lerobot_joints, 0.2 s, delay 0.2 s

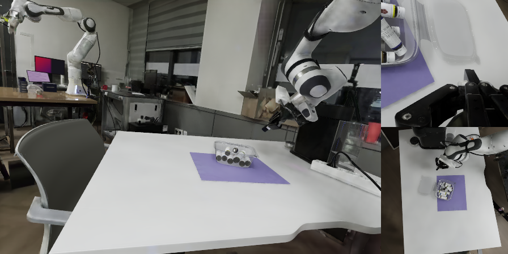R joints -18 39 -2 -99 75 150 35, 725 -200 149, 60 28 -75, 75 -54 39, 0. Camera -2 382 289, 94 -28 -20, -26 -96 13
{"j1.pos": -17.7, "j2.pos": 39.2, "j3.pos": -2.0, "j4.pos": -99.5, "j5.pos": 74.5, "j6.pos": 149.7, "j7.pos": 35.1, "grip.pos": 0}

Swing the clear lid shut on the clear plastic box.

{"j1.pos": -18.5, "j2.pos": 39.9, "j3.pos": -1.1, "j4.pos": -98.5, "j5.pos": 75.3, "j6.pos": 150.1, "j7.pos": 34.4, "grip.pos": 0}
